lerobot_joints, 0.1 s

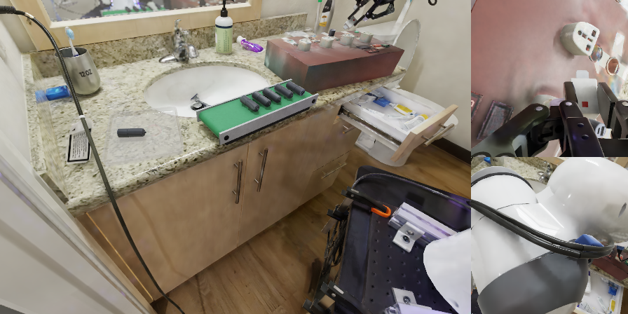R joints -58 26 -15 -94 45 116 5, 606 345 173, -13 53 -84, 19 84 50, 23. Camera -309 314 354, 65 30 -70, 45 -89 4
{"j1.pos": -57.9, "j2.pos": 26.4, "j3.pos": -14.9, "j4.pos": -93.6, "j5.pos": 44.6, "j6.pos": 115.6, "j7.pos": 5.2, "grip.pos": 27}

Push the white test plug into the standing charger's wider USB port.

{"j1.pos": -57.0, "j2.pos": 26.2, "j3.pos": -14.1, "j4.pos": -92.7, "j5.pos": 41.6, "j6.pos": 119.5, "j7.pos": -5.3, "grip.pos": 0}
